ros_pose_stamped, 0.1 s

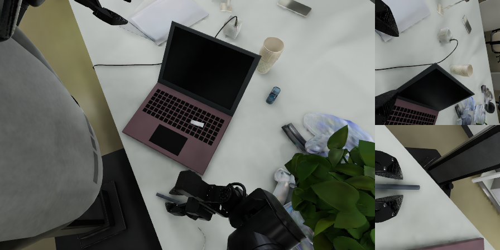R 177 -116 16, -57 34 -75, 64 75 -14, 28. L 264 442 225, 75 -30 -59, -37 -93 0, 92. Camera 205 -188 706, 15 37 -92, 93 -37 0
right_pose: {position: {x: 0.1767, y: -0.1163, z: 0.0156}, orientation: {x: -0.348, y: -0.868, z: -0.058, w: 0.350}}
right_gripper: {position: 0.0283}
left_pose: {position: {x: 0.2637, y: 0.4423, z: 0.2250}, orientation: {x: 0.875, y: -0.171, z: 0.445, w: 0.085}}
left_gripper: {position: 0.0924}

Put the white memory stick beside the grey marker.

right_pose: {position: {x: 0.1763, y: -0.1160, z: 0.0339}, orientation: {x: -0.343, y: -0.870, z: -0.057, w: 0.351}}
right_gripper: {position: 0.0415}
